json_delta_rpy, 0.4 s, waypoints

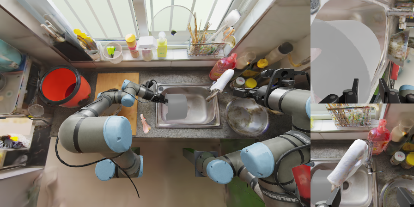R 382 -365 431, 50 1 -87, 1 -100 -1, 87. L 427 -28 60, -22 -87 -44, 2 -45 89, 35. Camera 177 4 998, 24 4 -97, 1 -100 -4

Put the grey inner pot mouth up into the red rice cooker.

{"left": {"position": {"x": -11.5, "y": -39.4, "z": -16.3}, "rotation": {"roll": 0.0, "pitch": 0.1, "yaw": -0.1}, "grip": 0.41}}
